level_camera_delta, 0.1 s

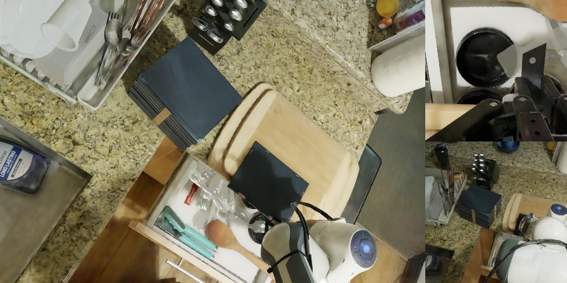R 550 946 -48, 3 100 5, -84 0 55, 17. Camera 1000, 36 92 18, 93 -36 0

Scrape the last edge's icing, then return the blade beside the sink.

R492502506500502500483
